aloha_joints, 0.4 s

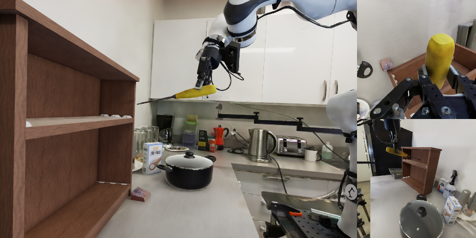R joints 20 -24 -35 -129 13 115 -9, 477 -72 435, 22 39 -89, 12 90 42, 34. Camera 424 530 354, 19 -98 -4, -98 -20 5
[0.350, -0.423, -0.613, -2.245, 0.218, 2.015, -0.150, 0.39]

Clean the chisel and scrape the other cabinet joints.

[0.410, -0.213, -0.682, -2.093, 0.333, 2.013, -0.196, 0.00]
